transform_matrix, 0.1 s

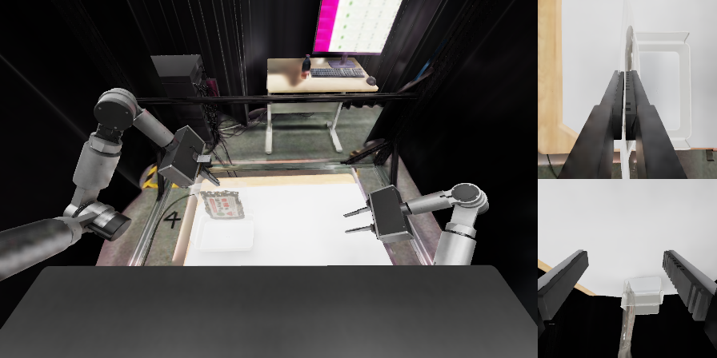R 419 -278 131, 11 63 -77, -99 17 1, 55. L 504 174 263, 0 -43 -90, -100 -3 1, 2. Base. Head 0 52. Camera 143 -1 738, 62 1 -79, 0 -100 -1
right matrix: -0.136 -0.985 0.106 0.419 -0.753 0.172 0.635 -0.278 -0.644 0.006 -0.765 0.131; gripper: 0.055
left matrix: 0.027 -1.000 0.002 0.504 -0.905 -0.026 -0.425 0.174 0.425 0.010 -0.905 0.263; gripper: 0.002
base: 0.000 0.000 0.000
head: 0.000 0.907

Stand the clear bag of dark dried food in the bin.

right matrix: -0.137 -0.985 0.104 0.419 -0.754 0.172 0.635 -0.278 -0.643 0.008 -0.766 0.131
left matrix: 0.026 -1.000 0.003 0.505 -0.905 -0.024 -0.426 0.174 0.425 0.008 -0.905 0.260; gripper: 0.000
head: 0.000 0.905
